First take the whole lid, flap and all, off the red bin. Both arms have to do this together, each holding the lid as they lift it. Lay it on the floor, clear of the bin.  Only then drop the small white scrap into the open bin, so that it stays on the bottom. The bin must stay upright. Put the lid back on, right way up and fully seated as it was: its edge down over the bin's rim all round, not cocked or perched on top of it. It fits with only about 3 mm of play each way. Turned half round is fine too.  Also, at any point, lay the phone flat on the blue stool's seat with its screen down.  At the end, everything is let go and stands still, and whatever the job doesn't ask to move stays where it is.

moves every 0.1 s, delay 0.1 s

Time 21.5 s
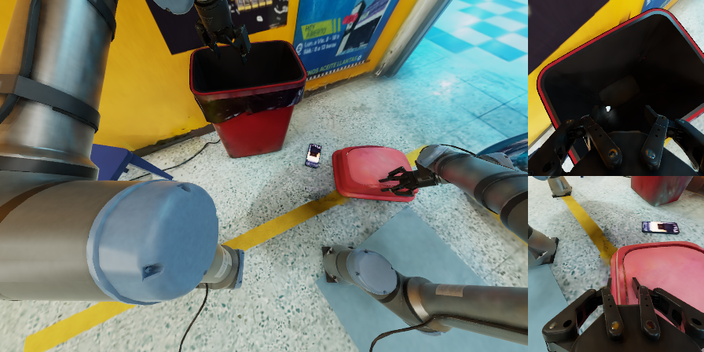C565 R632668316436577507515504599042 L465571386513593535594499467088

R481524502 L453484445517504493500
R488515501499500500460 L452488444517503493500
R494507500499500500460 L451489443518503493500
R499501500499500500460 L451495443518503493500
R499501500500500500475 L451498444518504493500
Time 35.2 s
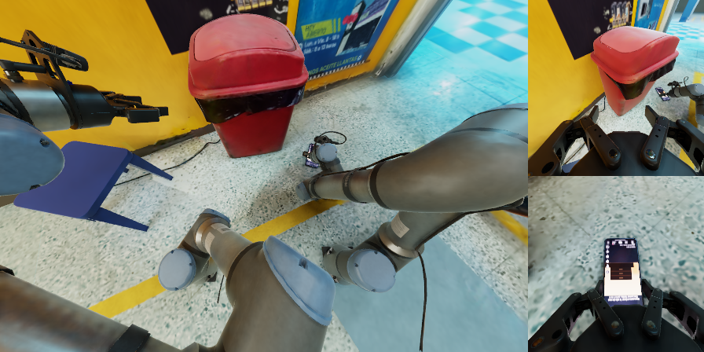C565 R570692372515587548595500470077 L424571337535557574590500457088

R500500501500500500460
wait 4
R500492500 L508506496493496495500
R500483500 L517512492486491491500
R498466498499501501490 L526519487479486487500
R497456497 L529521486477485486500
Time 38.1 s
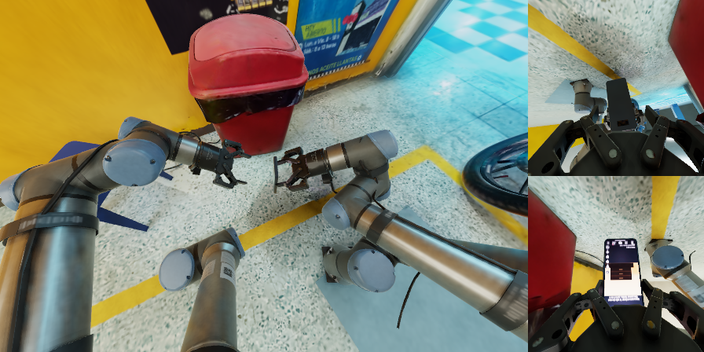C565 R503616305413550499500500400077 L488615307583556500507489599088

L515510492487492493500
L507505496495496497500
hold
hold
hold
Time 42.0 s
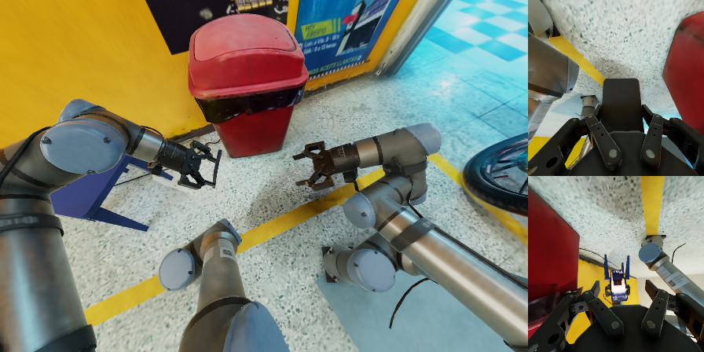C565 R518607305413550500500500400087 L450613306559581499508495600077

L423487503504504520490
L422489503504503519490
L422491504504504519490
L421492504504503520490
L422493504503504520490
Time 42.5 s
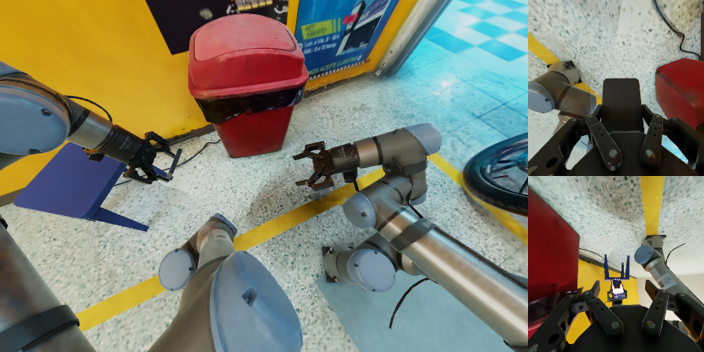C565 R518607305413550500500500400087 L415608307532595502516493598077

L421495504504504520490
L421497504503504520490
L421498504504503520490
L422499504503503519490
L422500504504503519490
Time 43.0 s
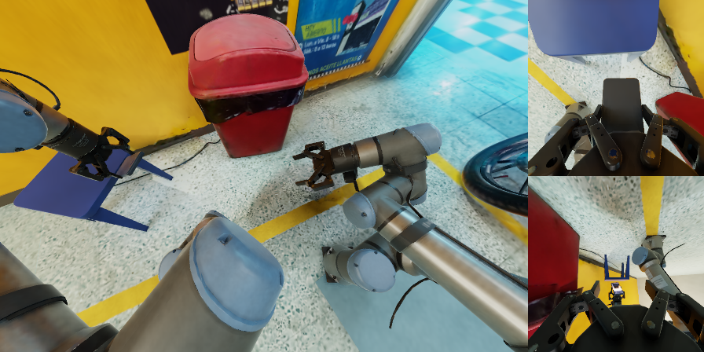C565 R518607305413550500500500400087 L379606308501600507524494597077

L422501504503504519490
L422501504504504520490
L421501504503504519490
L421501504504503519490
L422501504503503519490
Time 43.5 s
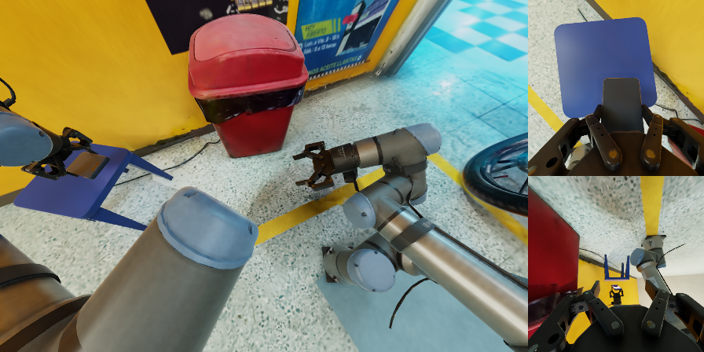C565 R518607305413550500500500400087 L343606310471595513531497595077

L430512503503503518490
L437523503503503516490
L463534501502502509490
L484536501501501504490
L501529500
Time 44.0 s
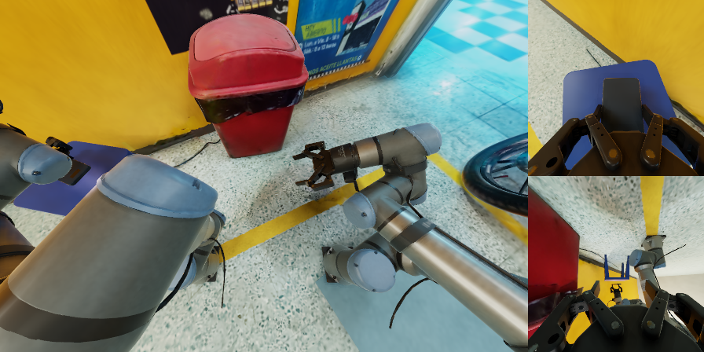C565 R518607305413550500500500400087 L320616311453587517534500594077

L501522500
L500510500
L500506500
hold
hold
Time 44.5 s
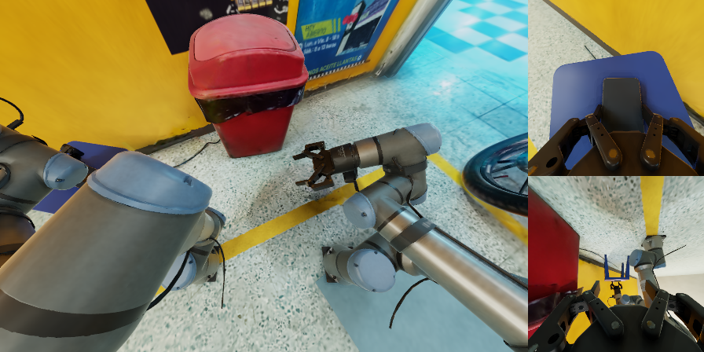C565 R518607305413550500500500400087 L320621311453586517535500594077

hold
L500500500500500500514
L500500500500500500511
L500500500500500500511
L500500500500500500510
L501488499
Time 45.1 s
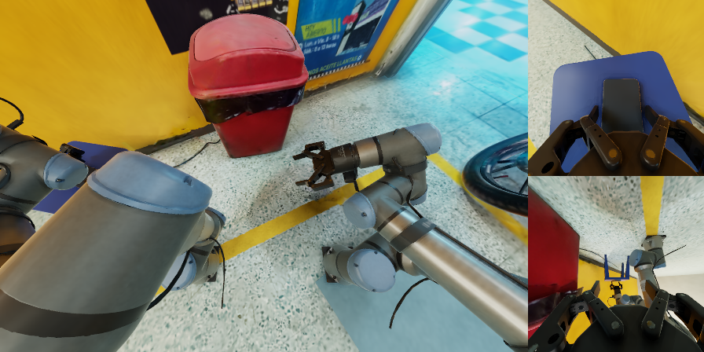C565 R518607305413550500500500400087 L320621311453586517535500594088

L502477499
L512461496
L520455492
L525456491
L521464492
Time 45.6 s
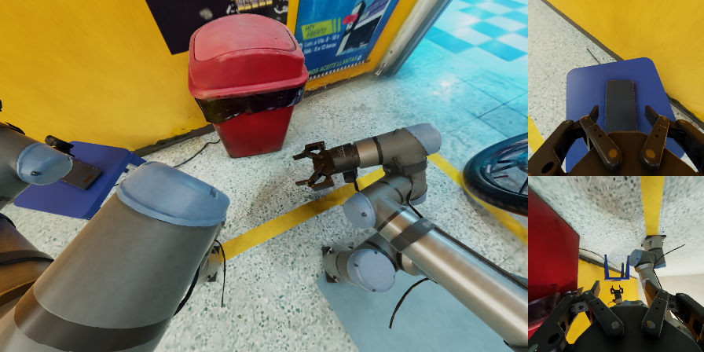C565 R518607305413550500500500400087 L326606309453586517535500594088

L512481496
L505491498
hold
hold
hold
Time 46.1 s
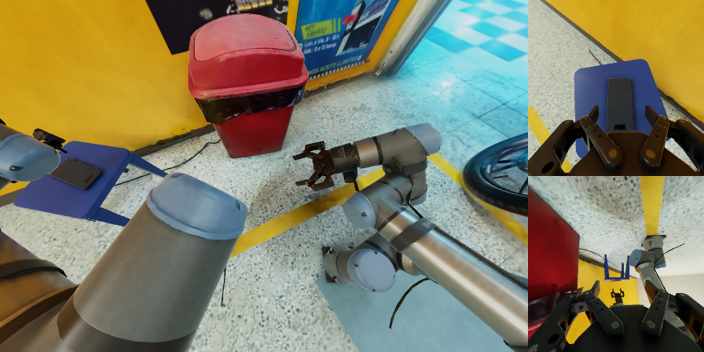C565 R518607305413550500500500400087 L329601308453586517535500594088

hold
hold
hold
hold
hold
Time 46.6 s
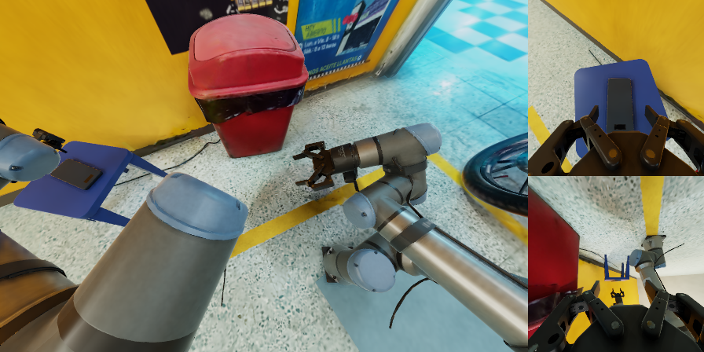C565 R518607305413550500500500400087 L329601308453586517535500594088

hold
hold
hold
hold
hold
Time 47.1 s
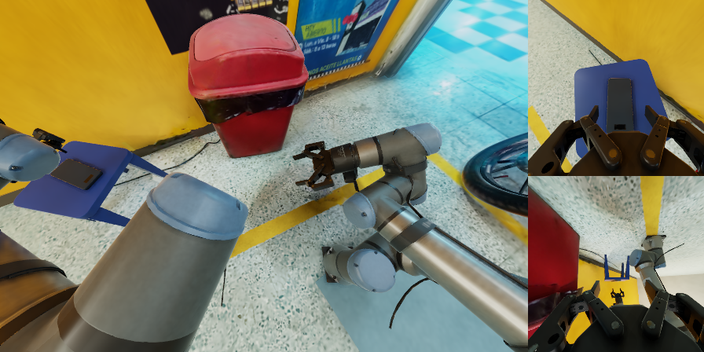C565 R518607305413550500500500400087 L329601308453586517535500594088

done
